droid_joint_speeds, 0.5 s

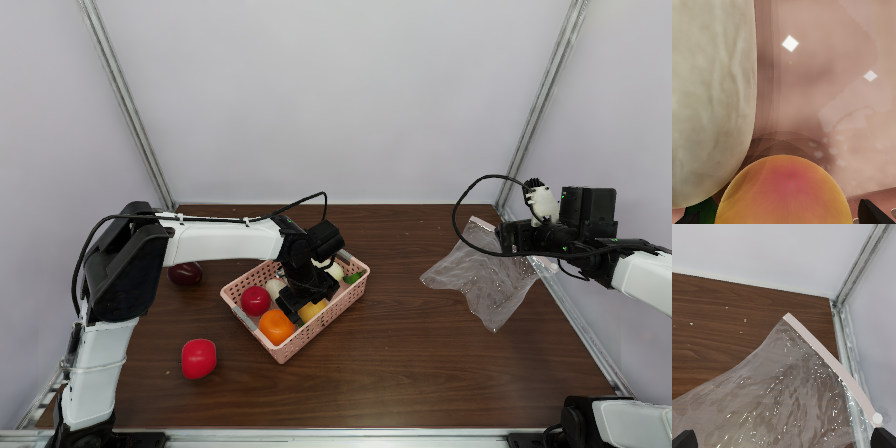R joints 1 62 44 -11 2 -9, 362 -401 207, 87 -2 -49, 6 -99 15, 95. L joints -52 121 93 -52 0 -90, 278 54 38, 11 -13 -98, 62 -76 17, 82. Camera -173 1 651, 78 0 -63, 0 -100 0

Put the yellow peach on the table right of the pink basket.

[0.00, 0.00, 0.00, 0.00, 0.00, 0.00, 0.00, 0.00, 0.00, 0.00, 0.01, 0.00, -0.01, 0.19]
